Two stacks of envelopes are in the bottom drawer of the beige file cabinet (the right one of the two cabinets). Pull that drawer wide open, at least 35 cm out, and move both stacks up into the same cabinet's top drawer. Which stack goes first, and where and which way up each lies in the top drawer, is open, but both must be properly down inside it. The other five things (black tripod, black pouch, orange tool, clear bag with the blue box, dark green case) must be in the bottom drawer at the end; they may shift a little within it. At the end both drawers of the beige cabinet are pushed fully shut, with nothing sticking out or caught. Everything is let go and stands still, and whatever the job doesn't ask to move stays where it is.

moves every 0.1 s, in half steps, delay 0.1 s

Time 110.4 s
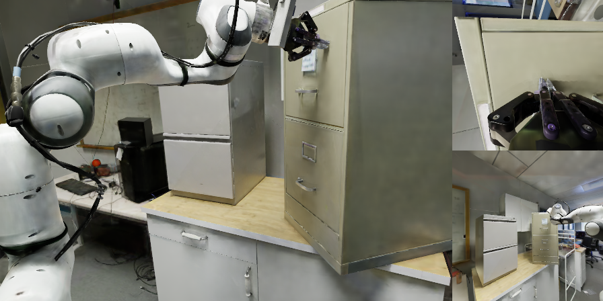C514 R570479452593528523472596496000e424509374

R539504500493500497500
R540504500493500497500
R542504501493500497500
R542504501494500498500
R542504501494500498500
R542504501494500498500
R542504501494500498500
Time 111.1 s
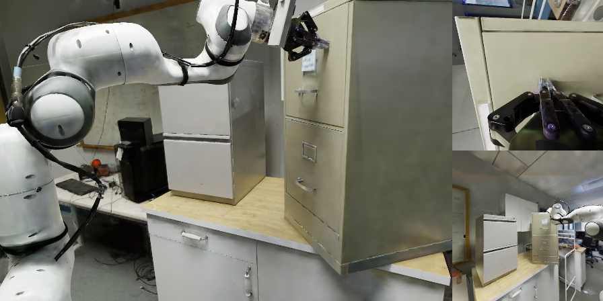C514 R570479452593528523472596496000e424509374

R542504501494500498500
R542504501494500498500
R542504501494498498500
R542504501494498498500
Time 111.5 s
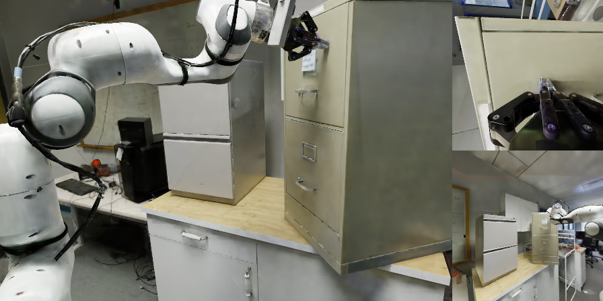C514 R570479452593529523472596496000e424509374

R527504497495498496500
R513504494
R470504484495498496540
R425504472495498496540
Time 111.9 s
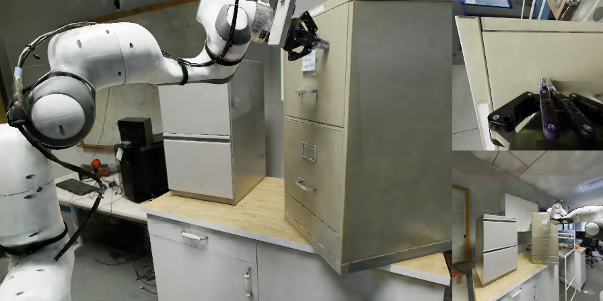C514 R570480452593529523472596496001e423509374

R384504462495500496540
R348500449496502499540
R353502448496502499540
R372508454496502499540
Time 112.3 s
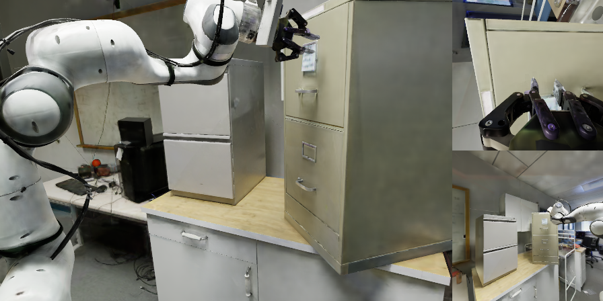C514 R560478450593527524473596495031e415507370

R412516462496502500540
R444520472496504500538
R467518481496502500530
R476514484496502500521
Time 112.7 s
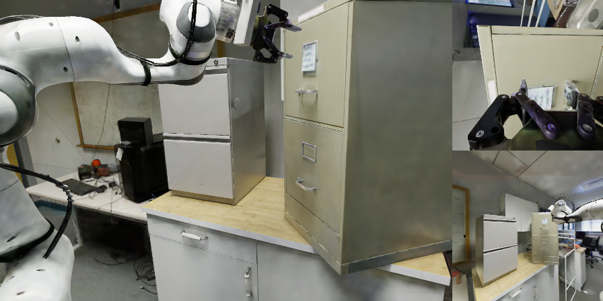C514 R549478447593527524473596495064e404506366

R479510488496502500513
R479504488498502499505
R479502488
R485500490
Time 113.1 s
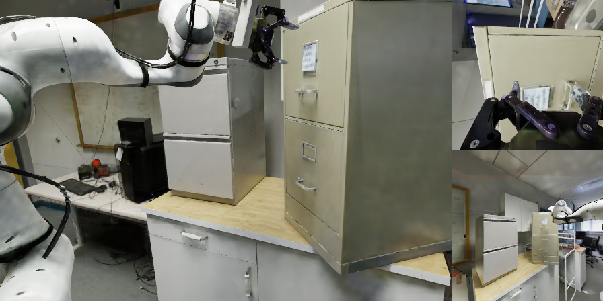C514 R548480446593528524473596494082e403506365

R490500492
R497502497
hold
R506502502
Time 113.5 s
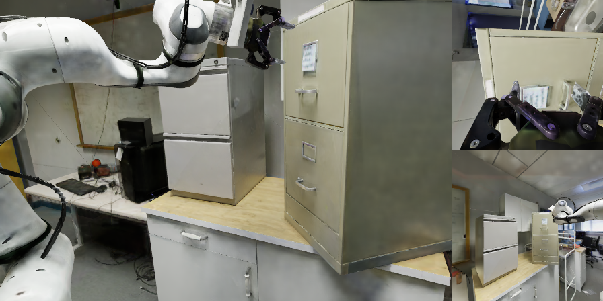C514 R546480445593528523473596494082e400506364

R506500502
R506498502
R506498502
R506498502
R506498502
R506498502
R504496501
R504496501
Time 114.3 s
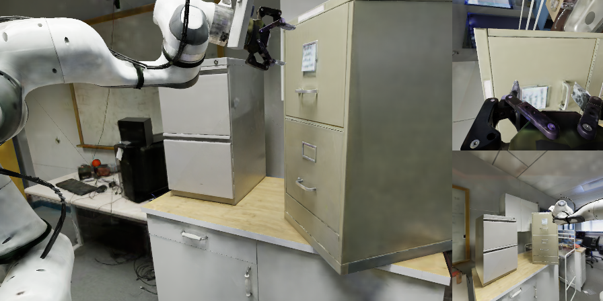C514 R546480445593528523473596494082e400506364

R504494501
R502496501
hold
hold
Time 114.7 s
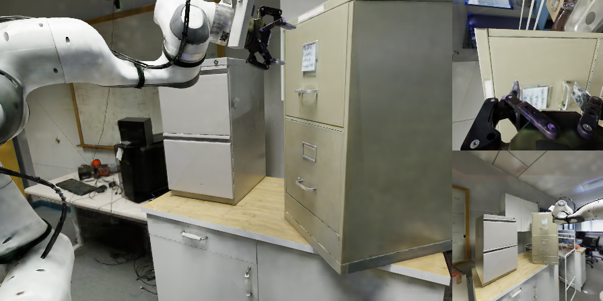C514 R546480445593528523473596494082e401506364

hold
hold
hold
hold
